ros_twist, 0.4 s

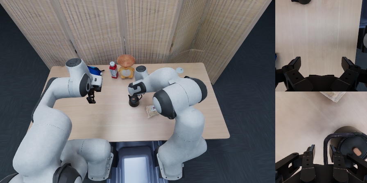R 487 -46 83, 0 0 -100, -70 71 0, 31. L 333 260 319, 1 -2 -100, -100 -2 -1, 85. Camera -91 -22 1100, 50 0 -86, -1 -100 0

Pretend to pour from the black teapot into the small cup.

right_twist: {linear: {x: 0.000, y: 0.000, z: 0.000}, angular: {x: 0.00, y: 0.00, z: 0.00}}
right_gripper: {position: 0.000}
left_twist: {linear: {x: 0.000, y: 0.000, z: 0.000}, angular: {x: 0.00, y: 0.00, z: 0.00}}
left_gripper: {position: 0.085}
